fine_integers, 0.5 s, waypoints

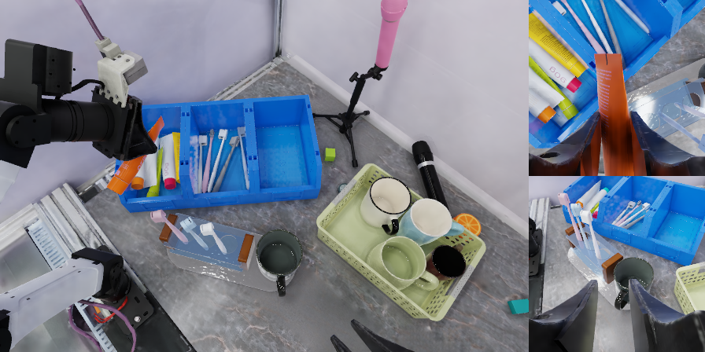R 229 -60 331, 17 99 -3, 98 -17 -4, 26. L 223 378 265, 72 -1 -70, 16 -97 18, 21. Camera 145 -3 767, 32 33 -89, 73 -69 0
22946,-5971,33102,-13751,-11176,-12861,2615,22276,37769,26513,27839,3263,11788,2053

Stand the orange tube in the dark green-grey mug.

21389,-6246,33832,-13424,-11322,-12095,2786,21376,32687,30886,25557,-2147,12398,0
